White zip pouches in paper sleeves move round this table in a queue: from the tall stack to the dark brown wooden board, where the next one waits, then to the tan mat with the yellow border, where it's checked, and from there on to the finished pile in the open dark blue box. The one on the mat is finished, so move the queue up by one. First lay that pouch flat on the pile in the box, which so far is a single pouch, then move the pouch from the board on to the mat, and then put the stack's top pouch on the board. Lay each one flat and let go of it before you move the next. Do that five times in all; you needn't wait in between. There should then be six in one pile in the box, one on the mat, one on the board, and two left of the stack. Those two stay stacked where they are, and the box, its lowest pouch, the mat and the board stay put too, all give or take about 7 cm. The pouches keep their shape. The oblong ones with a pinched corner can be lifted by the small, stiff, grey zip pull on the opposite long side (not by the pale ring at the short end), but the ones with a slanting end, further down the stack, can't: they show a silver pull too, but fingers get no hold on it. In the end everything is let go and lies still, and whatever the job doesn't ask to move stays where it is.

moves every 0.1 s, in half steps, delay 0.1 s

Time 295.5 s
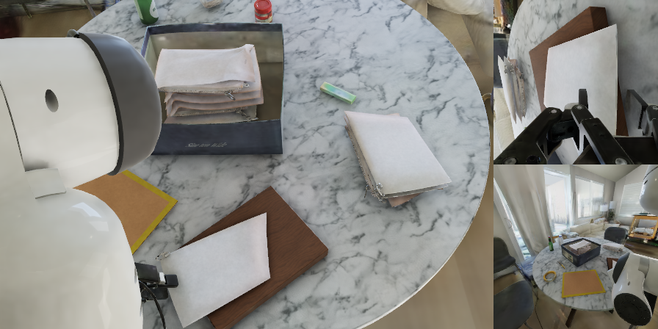C556 R451706326580556521446583486044e453563302

R500508503
R501506502
R504506502
R507506502
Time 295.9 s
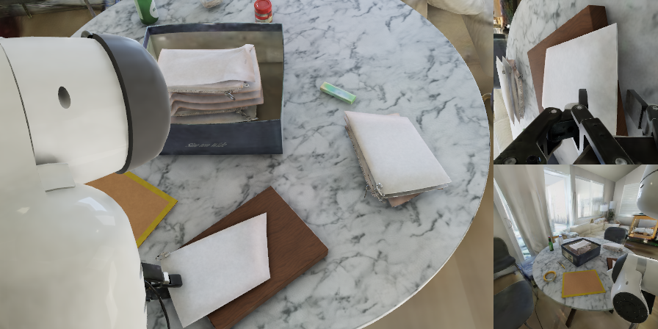C556 R452707327580556521446583486044e454564304

R510504502
R507504499
R503504497
R500504494
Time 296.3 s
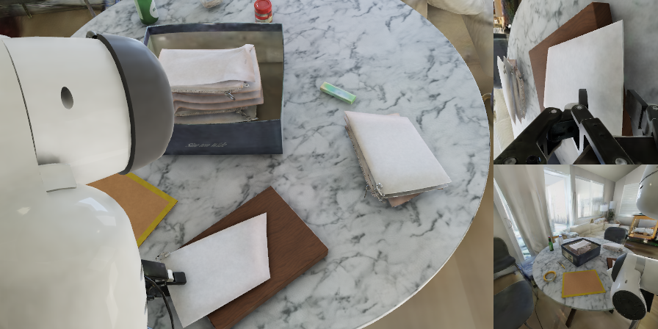C556 R453707328581555521446583487044e455564304

R498504494
R498504494
R498504494
R498504494
R498504494
R497502497
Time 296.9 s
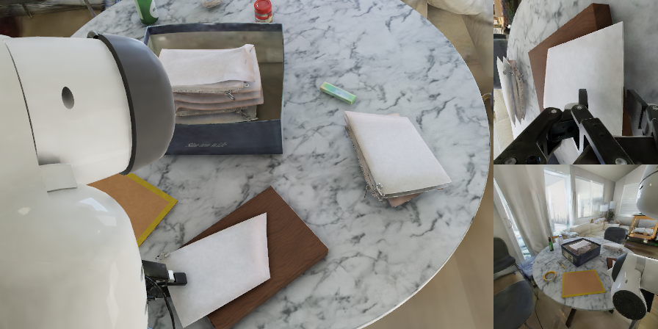C556 R454708328581556521446583486044e455564304

hold
hold
hold
hold
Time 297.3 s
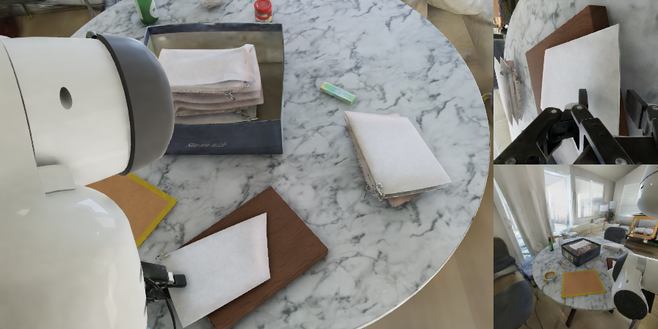C556 R453708327580556521445583486044e455564304

hold
hold
R499500498500500500460
R499500498500500500460
